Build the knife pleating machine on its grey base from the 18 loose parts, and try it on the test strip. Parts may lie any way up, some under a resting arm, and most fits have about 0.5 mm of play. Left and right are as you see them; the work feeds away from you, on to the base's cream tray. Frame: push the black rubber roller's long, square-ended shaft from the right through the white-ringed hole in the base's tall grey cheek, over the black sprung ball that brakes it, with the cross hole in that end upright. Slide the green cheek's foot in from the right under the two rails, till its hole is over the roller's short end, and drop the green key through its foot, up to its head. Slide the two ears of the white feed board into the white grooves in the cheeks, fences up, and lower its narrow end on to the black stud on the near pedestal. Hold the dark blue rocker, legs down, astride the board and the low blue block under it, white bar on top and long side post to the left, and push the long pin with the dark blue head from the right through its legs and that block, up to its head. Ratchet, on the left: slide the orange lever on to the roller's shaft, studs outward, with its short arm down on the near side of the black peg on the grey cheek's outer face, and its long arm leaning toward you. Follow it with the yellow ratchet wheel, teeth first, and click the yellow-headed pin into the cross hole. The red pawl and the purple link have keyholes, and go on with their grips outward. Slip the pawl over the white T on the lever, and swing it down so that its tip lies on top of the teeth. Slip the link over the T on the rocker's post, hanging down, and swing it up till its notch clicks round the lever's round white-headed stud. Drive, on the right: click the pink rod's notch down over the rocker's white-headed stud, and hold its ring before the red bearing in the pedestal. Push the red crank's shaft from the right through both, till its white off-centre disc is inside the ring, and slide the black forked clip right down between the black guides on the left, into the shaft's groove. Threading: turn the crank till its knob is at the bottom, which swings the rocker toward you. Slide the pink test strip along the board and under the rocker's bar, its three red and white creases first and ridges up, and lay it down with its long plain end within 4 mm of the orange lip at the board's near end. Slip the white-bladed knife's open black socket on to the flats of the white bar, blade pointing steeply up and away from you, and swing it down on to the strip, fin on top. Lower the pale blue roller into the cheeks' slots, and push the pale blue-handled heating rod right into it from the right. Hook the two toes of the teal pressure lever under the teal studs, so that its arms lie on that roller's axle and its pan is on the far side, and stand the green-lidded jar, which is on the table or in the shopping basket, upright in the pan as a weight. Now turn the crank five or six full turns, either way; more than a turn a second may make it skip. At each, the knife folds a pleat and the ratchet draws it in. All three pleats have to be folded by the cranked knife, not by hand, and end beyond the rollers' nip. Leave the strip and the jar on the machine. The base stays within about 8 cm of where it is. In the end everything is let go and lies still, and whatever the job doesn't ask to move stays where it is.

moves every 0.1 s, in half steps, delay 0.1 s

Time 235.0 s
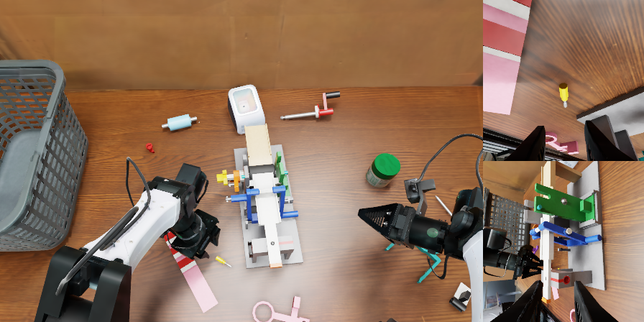C560 R558668316425547546554584503026 L476701306531593481554499584031

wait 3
L508520496
L514538493
L513542485
L515540481494498502500
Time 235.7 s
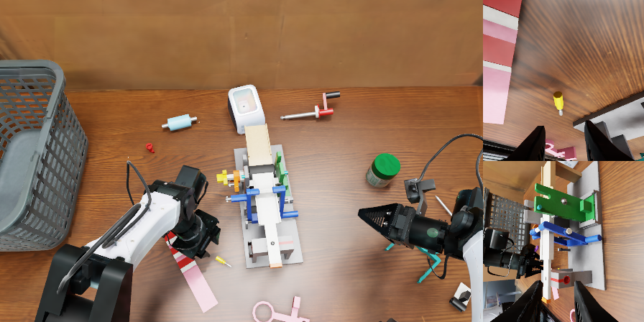C560 R558668316425547546554584503026 L477705307531594484554497584031

L515534483496498502500
L515532485494496502500
L511524485494496502500
L511520485494496502500
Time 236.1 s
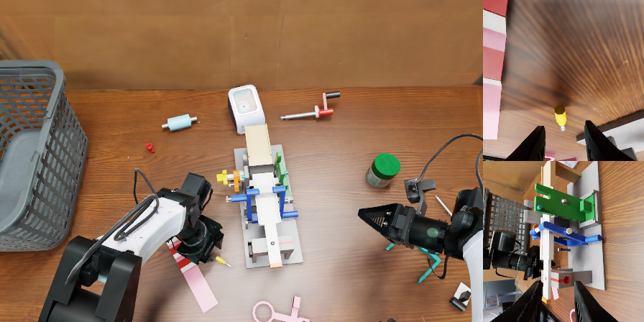C560 R558668316425547546554584503026 L478710306531594484554497584031

L511518487494498502500
L511520487494498502500
L509522487
L509522487
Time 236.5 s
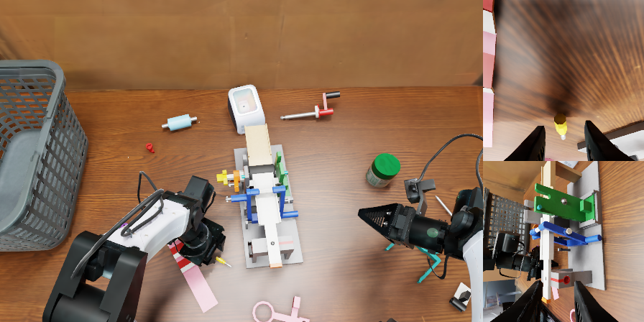C560 R558668316425547546554584503026 L479713305531594484554497584031

L509516489
L507510490
L505504490
L506504492
